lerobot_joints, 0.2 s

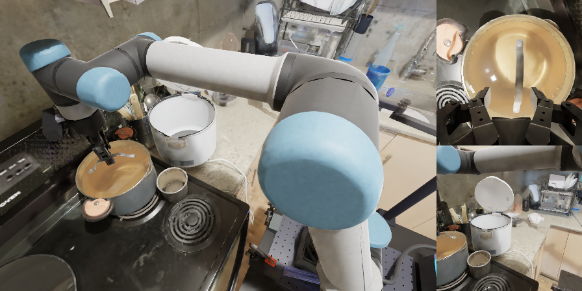R joints -178 -62 66 -94 -90 -56, 685 164 425, -1 0 -100, 85 -52 -1, 55. Camera 222 343 885, 32 -58 -75, -88 -48 0
{"j1.pos": -177.6, "j2.pos": -61.9, "j3.pos": 65.7, "j4.pos": -93.6, "j5.pos": -89.8, "j6.pos": -56.1, "grip.pos": 65}

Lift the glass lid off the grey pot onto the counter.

{"j1.pos": -177.8, "j2.pos": -59.2, "j3.pos": 66.3, "j4.pos": -96.9, "j5.pos": -89.8, "j6.pos": -54.7, "grip.pos": 64}
